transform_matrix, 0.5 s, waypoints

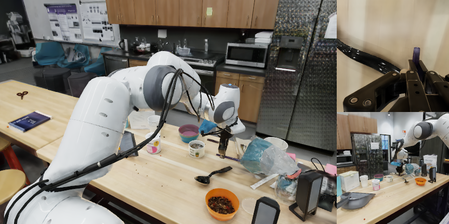R 685 -145 53, 1 2 -100, 100 6 1, 9. Camera -152 -312 679, 80 42 -43, 45 -89 -3
matrix: -0.058 0.998 0.008 0.685 0.998 0.057 0.018 -0.145 0.018 0.009 -1.000 0.053; gripper: 0.009

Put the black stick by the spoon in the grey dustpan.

matrix: -0.670 0.742 0.002 0.657 0.742 0.670 0.000 0.002 -0.001 0.002 -1.000 0.096; gripper: 0.000
